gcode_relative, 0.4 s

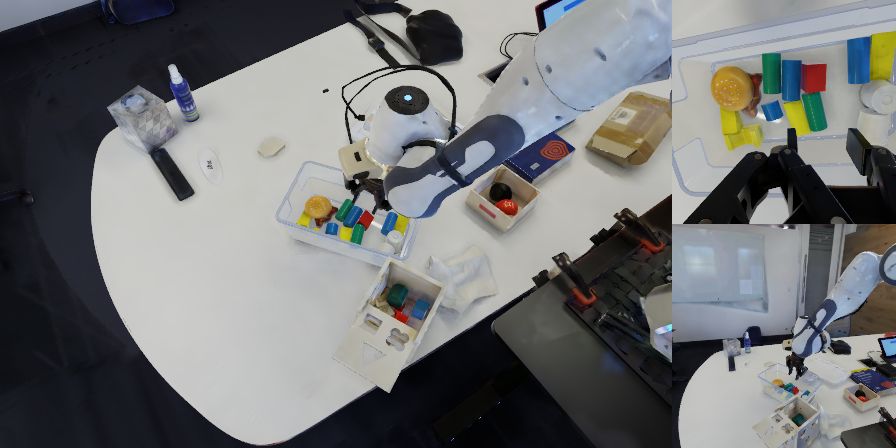R 564 329 157, 17 7 -98, -87 -45 -18, 47. Camera 122 690 968, 45 -28 -85, -55 -84 -1

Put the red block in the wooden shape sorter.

G91 G1 X1.4 Y-0.9 Z-0.4 A0.2 B-0.2 C-0.2 S46.7
